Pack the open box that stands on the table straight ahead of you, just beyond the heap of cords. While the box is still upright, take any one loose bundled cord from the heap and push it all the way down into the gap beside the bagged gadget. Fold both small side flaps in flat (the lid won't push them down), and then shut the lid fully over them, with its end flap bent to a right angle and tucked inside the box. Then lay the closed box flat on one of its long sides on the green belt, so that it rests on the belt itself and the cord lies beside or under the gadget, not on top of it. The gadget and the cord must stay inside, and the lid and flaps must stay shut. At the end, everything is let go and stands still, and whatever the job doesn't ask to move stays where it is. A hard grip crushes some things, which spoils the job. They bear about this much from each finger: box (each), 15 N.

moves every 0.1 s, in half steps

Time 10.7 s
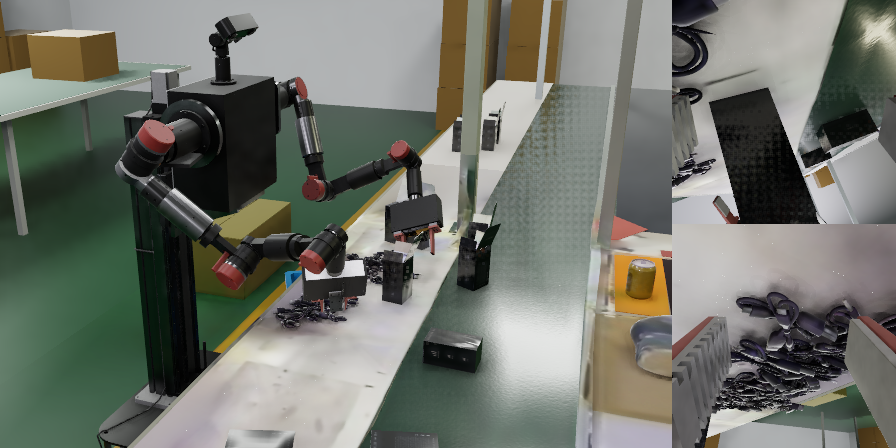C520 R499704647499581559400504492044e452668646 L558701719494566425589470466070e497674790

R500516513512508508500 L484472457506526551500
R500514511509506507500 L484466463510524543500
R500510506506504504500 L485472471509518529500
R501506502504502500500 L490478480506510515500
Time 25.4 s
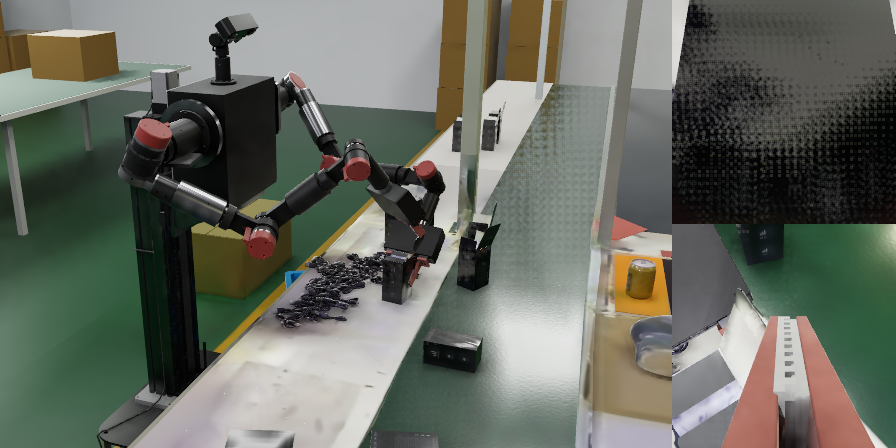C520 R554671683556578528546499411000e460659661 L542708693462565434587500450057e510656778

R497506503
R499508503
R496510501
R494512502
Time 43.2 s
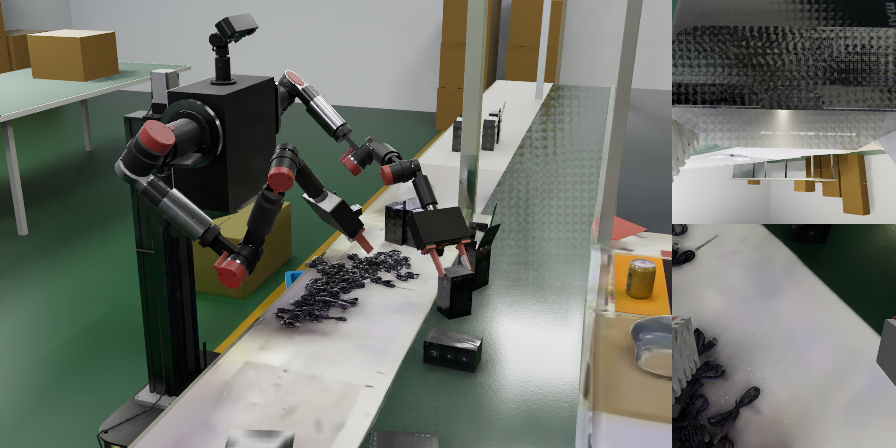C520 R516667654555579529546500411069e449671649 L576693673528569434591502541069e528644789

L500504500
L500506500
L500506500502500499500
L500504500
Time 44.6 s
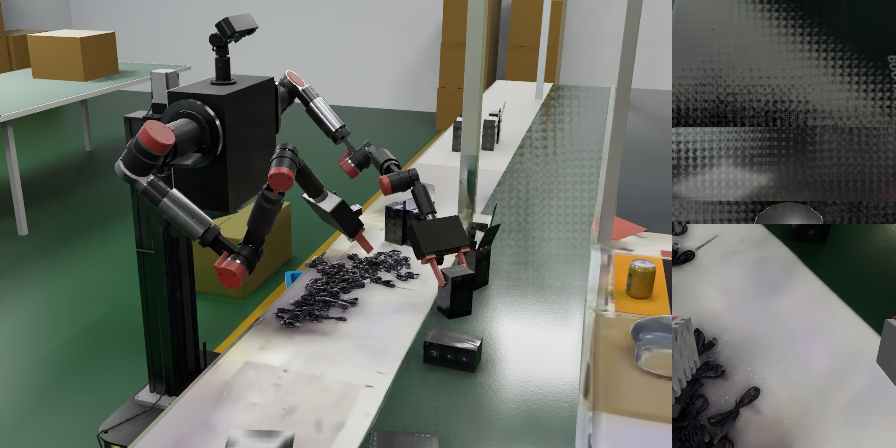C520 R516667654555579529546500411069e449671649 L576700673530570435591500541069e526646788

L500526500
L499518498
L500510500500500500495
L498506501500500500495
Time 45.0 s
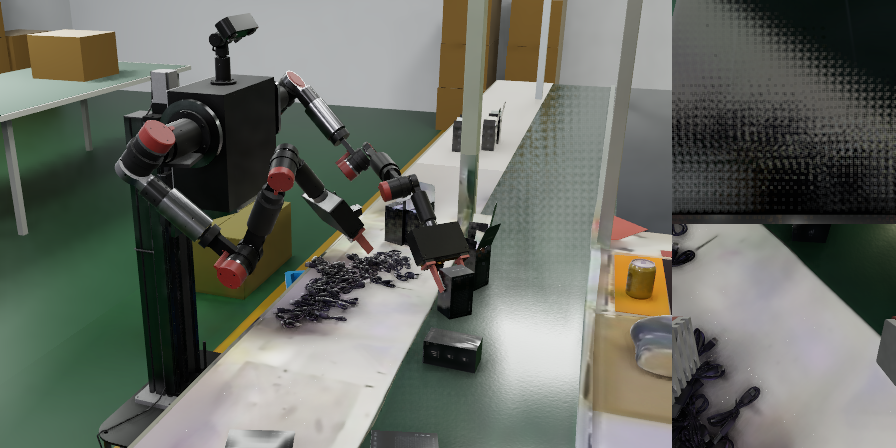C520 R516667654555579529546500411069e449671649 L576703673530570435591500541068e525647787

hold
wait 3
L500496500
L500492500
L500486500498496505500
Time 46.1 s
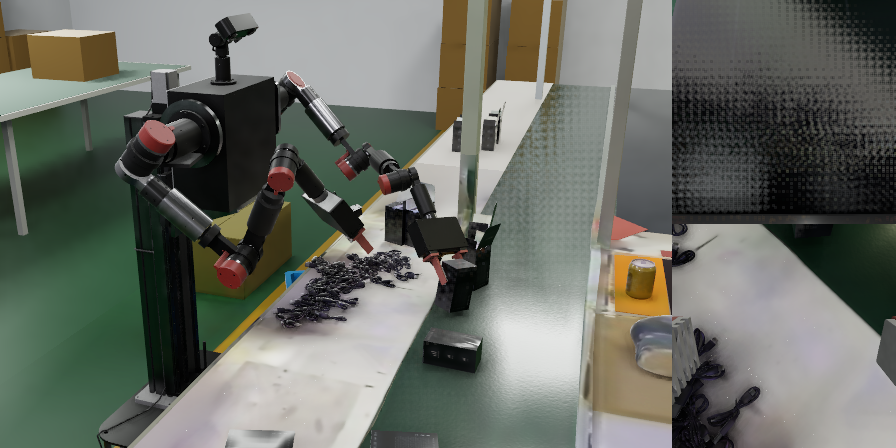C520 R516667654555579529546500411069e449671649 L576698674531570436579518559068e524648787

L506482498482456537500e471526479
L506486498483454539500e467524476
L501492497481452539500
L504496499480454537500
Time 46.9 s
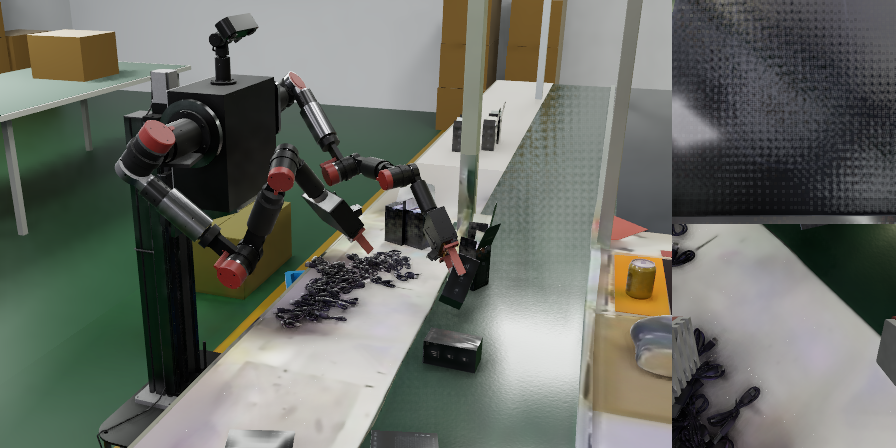C520 R516667654555579529546500411069e449671649 L579696674535571440498565576068e514653778

L506504498479454536500
L506506498477452536500
L504508499477452536500
L504510499479454536500
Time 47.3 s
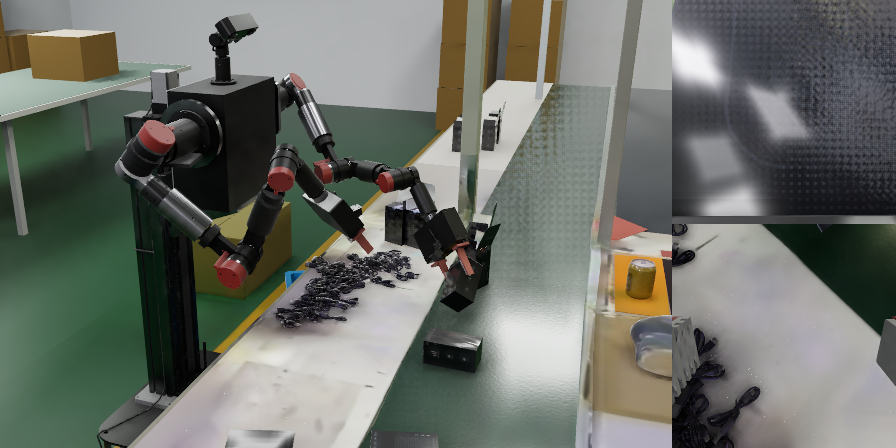C520 R516667654555579529546500411069e449671649 L580698674538572441453569554068e509654774

L504512499479454536500
L506512498477454536500
L506512498477454534500
L504514499477452534500
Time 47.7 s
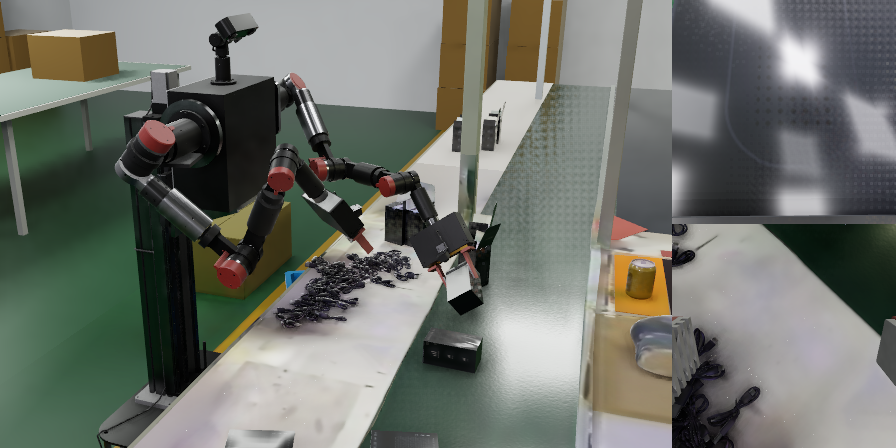C520 R516667654555579529546500411069e449671649 L581701674539572443421558518068e505653770

L502516499477452534500
L504518499477452534500e497498497
L504518499477454534500e502496499
L505518502476454533500
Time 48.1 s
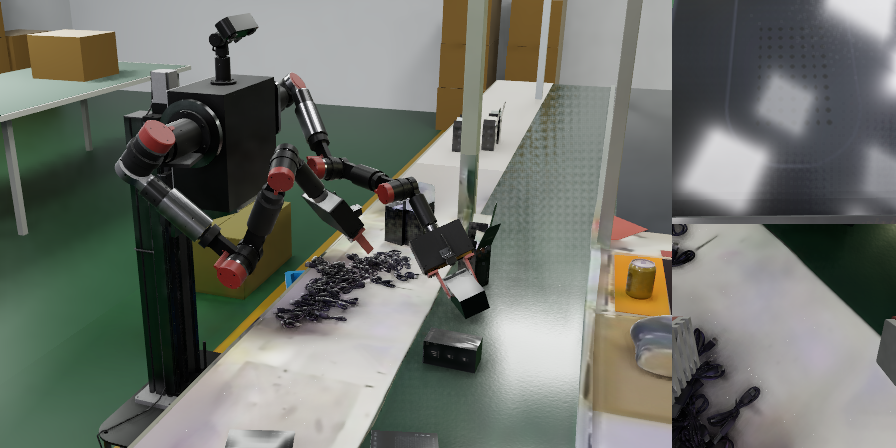C520 R516667654555579529546500411069e449671649 L582706674541572445409534476068e503652768

L504516499476452533500
L501520497478456532500
L502520499478460527500
L502520499484470519500e505500502
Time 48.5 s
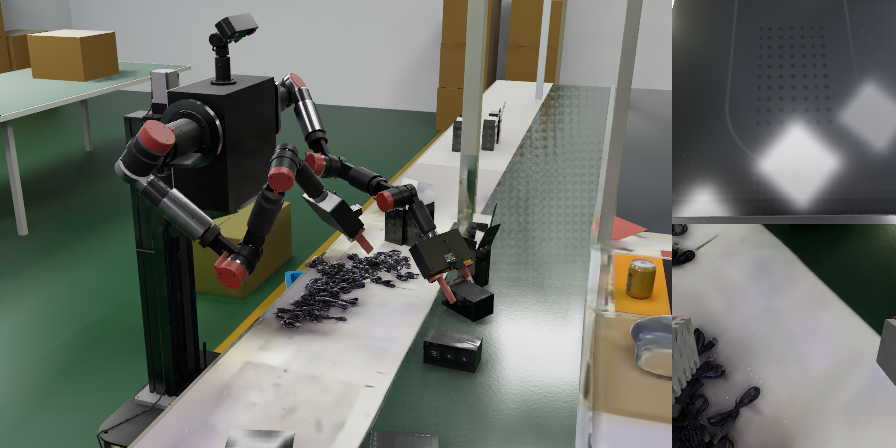C520 R516667654555579529546500411069e449671649 L582710673543573446418507443068e502651766

L502520499490480514500e511500507
L503518501494490507500
L502512499
L500508500
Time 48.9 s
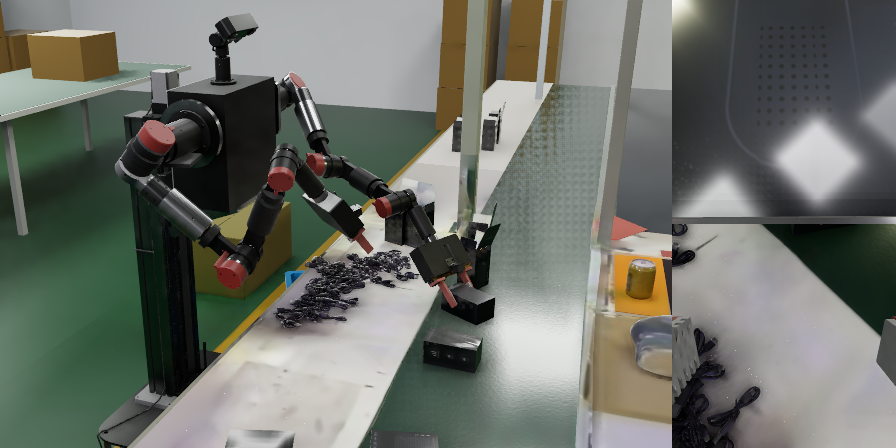C520 R516667654555579529546500411069e449671649 L582712673544572446422501438068e503651766

hold
hold
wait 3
L500502500501500502504
hold
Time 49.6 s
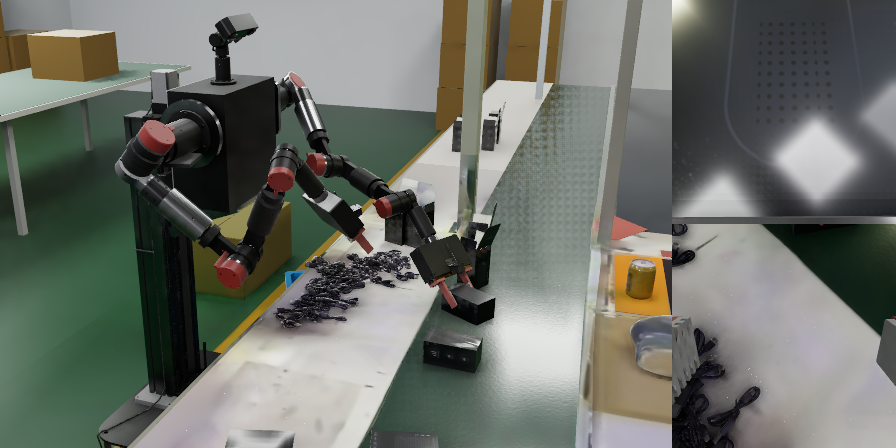C520 R516667654555579529546500411069e449671649 L582713672543572446422501438069e503650766

hold
hold
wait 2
L496492506
L492484512
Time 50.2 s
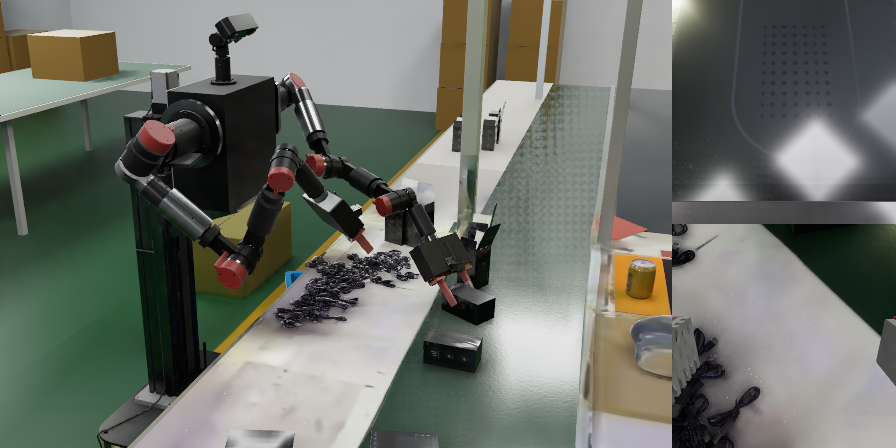C520 R516667654555579529546500411069e449671649 L582711674543572446422501438069e502653767

L479470525
L470458535
L470452535500498500493e476548526
L470454535500500500493e490540530
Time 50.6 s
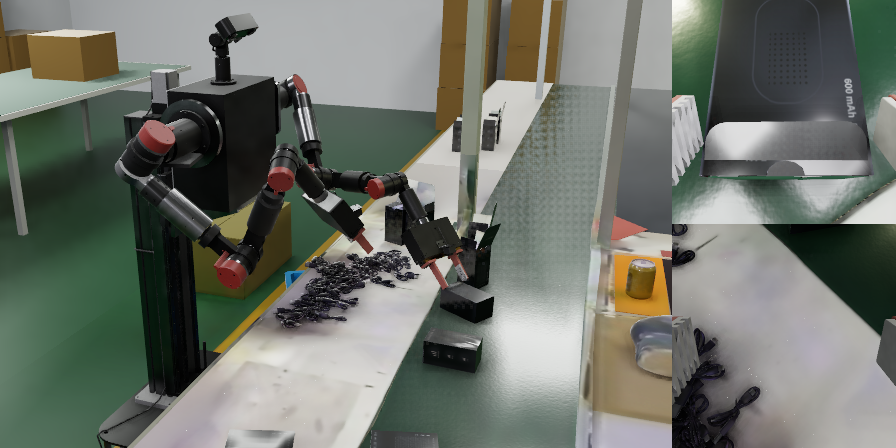C520 R516667654555579529546500411069e449671649 L576701680544572446422501437065e496661770

L487470516500502500486
L503484497501500502486
L509492490500500500486
L512496487500500500486e531488508
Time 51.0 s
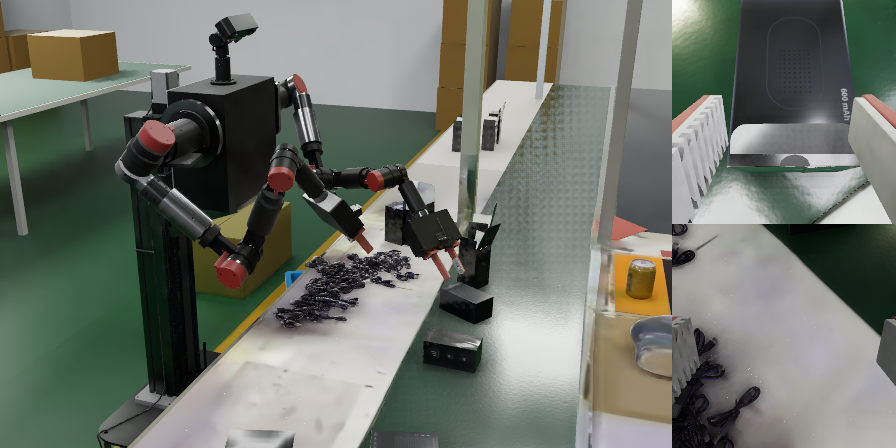C520 R516667654555579529546500411069e449671649 L577698681544572446422501438047e496662771

L510506488500500500486e532490511
L512512491499500498486
L506514493500500500486
L501514497500500500486
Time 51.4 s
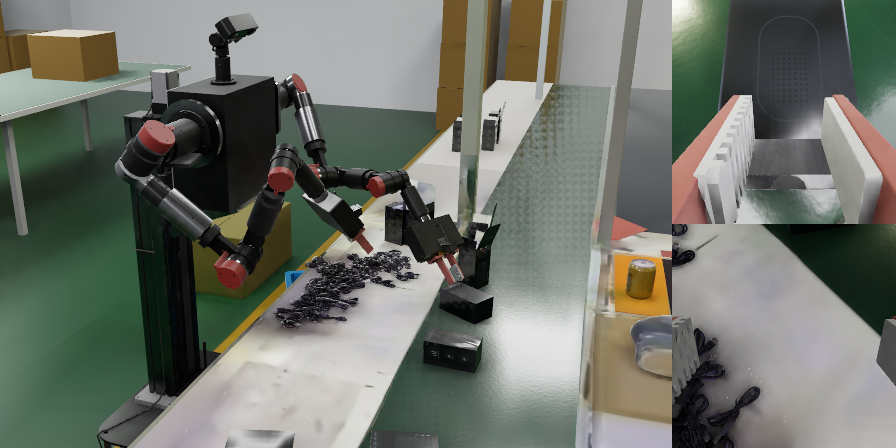C520 R516667654555579529546500411069e449671649 L578701678543572446422501438023e500660772

L501506497500500500486
L502500499500500500487e511498507
L498502501500500500490e509502507
L500500500500500500493
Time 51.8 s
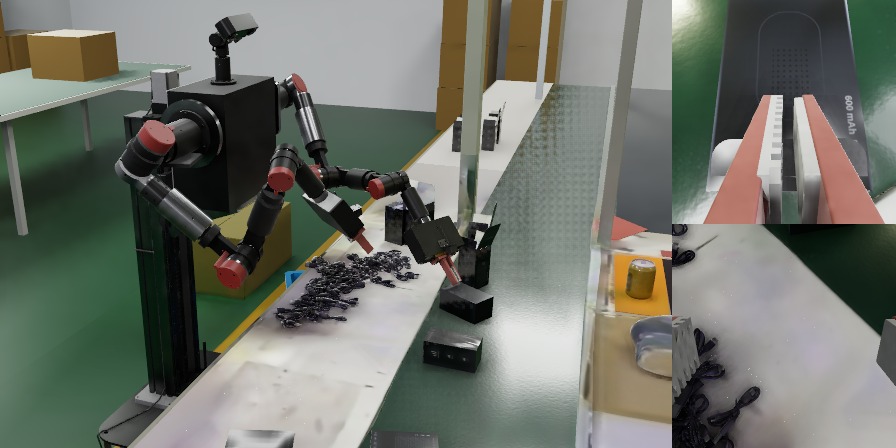C520 R516667654555579529546500411069e449671649 L578702678543572446422501438002e501660773

L500500500500500500495
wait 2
L501504502
L500506504
L499508503
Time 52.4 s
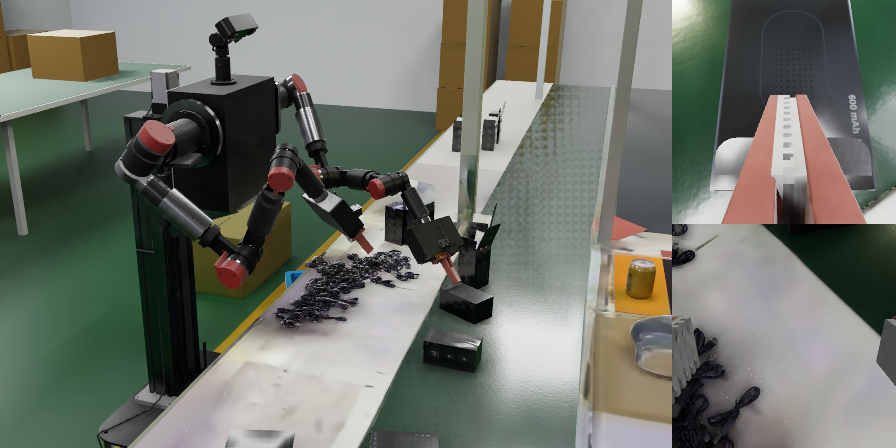C520 R516667654555579529546500411069e449671649 L578702679544572446422501438000e501661774

L498508501
L500506500
L500506500e514500510
Le514500510
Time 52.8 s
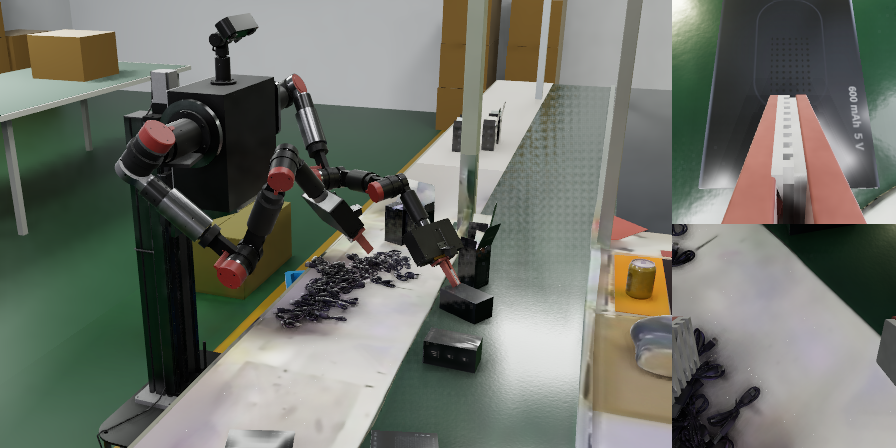C520 R516667654555579529546500411069e449671649 L578703679543572446422500438000e502661775

hold
hold
hold
L500502500
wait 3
L497492503500500500514
L494480507500500500507
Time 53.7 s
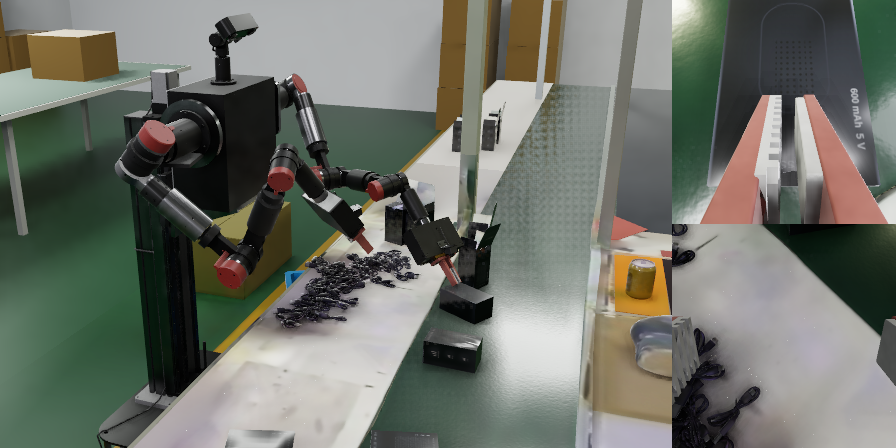C520 R516667654555579529546500411069e449671649 L578702679544572446422501438006e502662776

L481474524500500500525
L468474540500500500523
L461488549501500502540e480544537
L457500555501500502531e475546541
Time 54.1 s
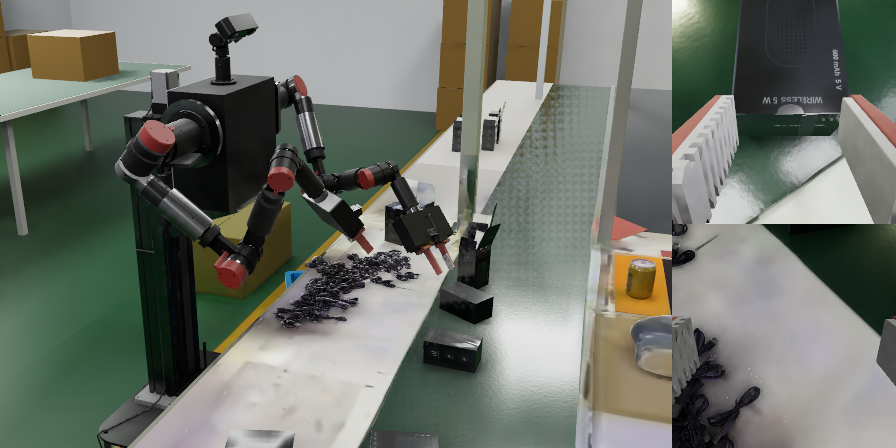C520 R516667654555579529546500411069e449671649 L571697688543572446422500438045e499669781

L466506545500500500531
L475508531500500500519
L487506516500500500506
L497504503
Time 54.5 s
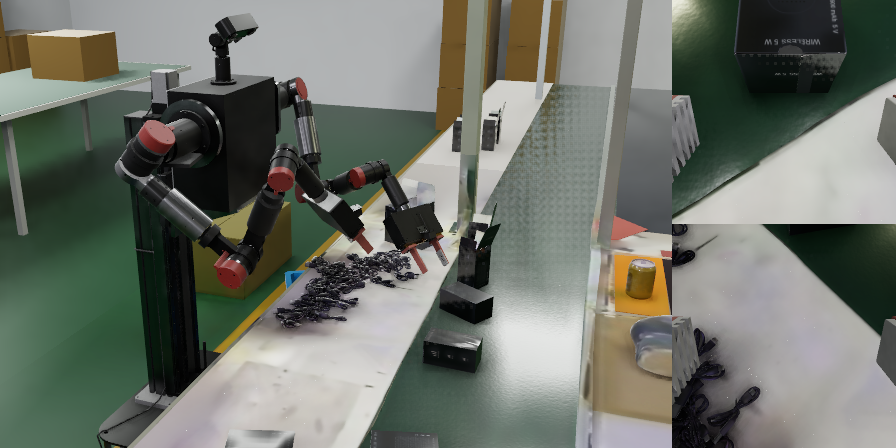C520 R516667654555579529546500411069e449671649 L566698693543572446422500437070e495674785

hold
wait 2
L500508496500500500493
L501516491500500500493
L501528485500500500486
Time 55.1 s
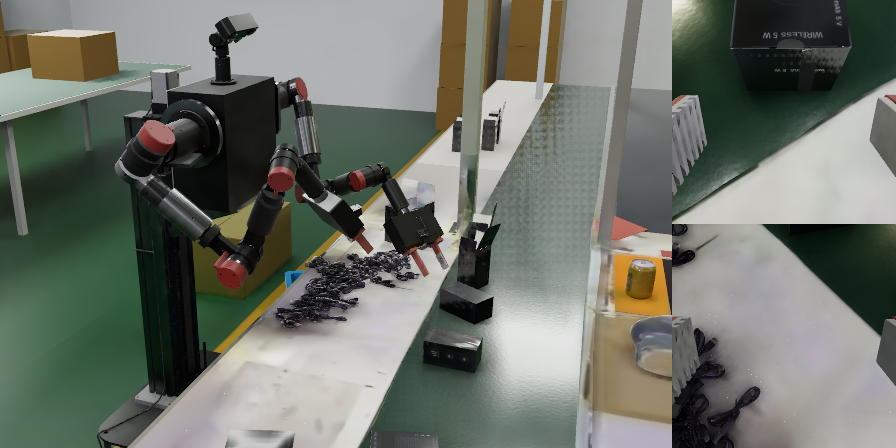C520 R516667654555579529546500411069e449671649 L567701693544572446422501438060e495674785

L499538481500500500486
L502538482500500500486
L506534481500500500486
L510530481500500500486
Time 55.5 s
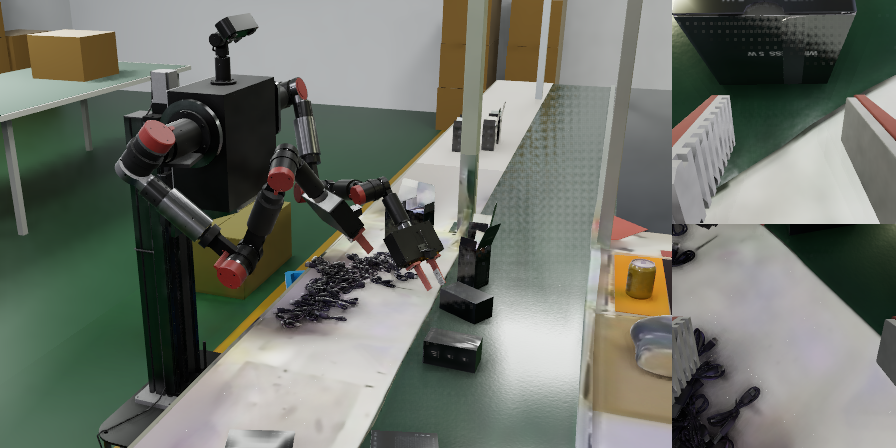C520 R516667654555579529546500411069e449671649 L567710688543573446422501438039e494674784

L513528482500500500486
L514520482500500500486
L514510482500500500486
L512502487500500500486
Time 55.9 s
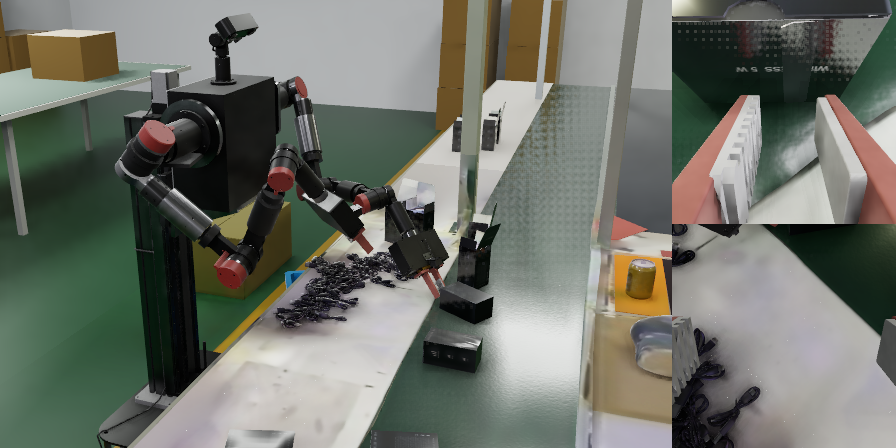C520 R516667654555579529546500411069e449671649 L570714685543573447422501438018e496671782

L509500490500500500487
L505500492500500500490
L502500495500500500493
hold
